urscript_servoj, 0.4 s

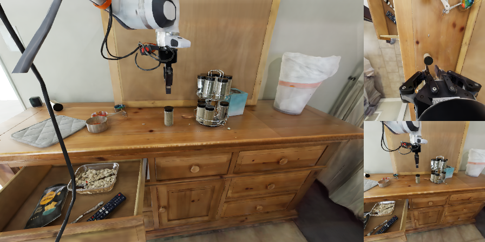R joints -10 44 -12 -60 7 103 57, 726 -225 177, 1 -1 -100, 97 24 1, 25. Camera 98 -328 369, 88 5 -48, 8 -100 5
servoj([-0.1721, 0.7711, -0.2086, -1.0400, 0.1270, 1.8027, 0.9915])
rq_move(181)

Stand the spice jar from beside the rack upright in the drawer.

servoj([-0.1841, 0.8134, -0.2077, -0.9813, 0.1422, 1.7718, 0.9979])
rq_move(183)
